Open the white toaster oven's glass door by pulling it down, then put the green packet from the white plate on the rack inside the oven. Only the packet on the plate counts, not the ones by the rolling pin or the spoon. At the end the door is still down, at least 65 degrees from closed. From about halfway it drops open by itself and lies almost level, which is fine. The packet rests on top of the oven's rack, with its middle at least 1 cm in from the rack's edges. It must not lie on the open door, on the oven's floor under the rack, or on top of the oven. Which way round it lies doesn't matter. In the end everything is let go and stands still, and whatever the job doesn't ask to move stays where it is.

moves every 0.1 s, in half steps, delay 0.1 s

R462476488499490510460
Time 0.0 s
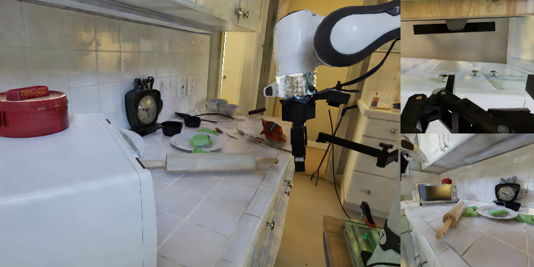C517 R565564393518597486462493408087e664470365

R426452474501480519460
R392430463501470527460
R375416457500464531460
R367414455500462533460
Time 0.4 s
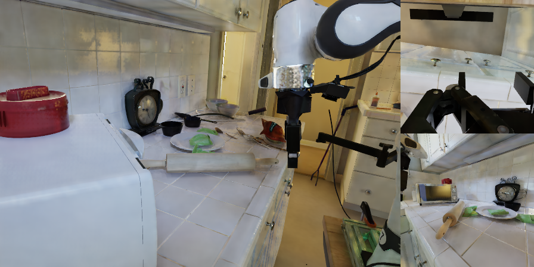C517 R556558390510599488471492405059e664470367

R365416454498462532460
R378428460497466528460
R389436465498468524466
R398444469498472522476
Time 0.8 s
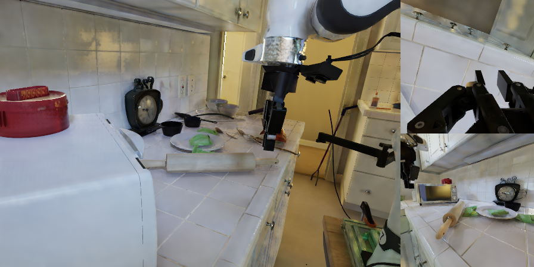C517 R539547384495599489490489401019e660468370

R425462478498480514486
R428464477498480514500
R422462475498478516500
R411456470499474520500
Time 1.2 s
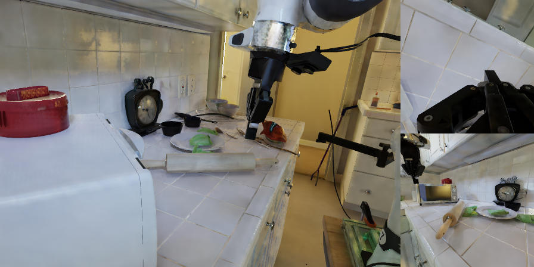C517 R528541380487599489501489401000e656466372

R430466475498480514500
R426468474498480514500
R420466473498480516500
R407462469499476520500
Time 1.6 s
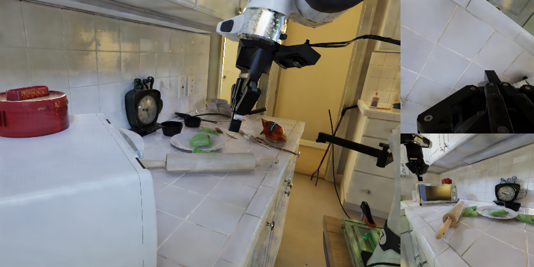C517 R518536377480597487512490401000e651464374

R426470474498482514500
R422470473498480514500
R416470472498478516500
R405466469499476520500
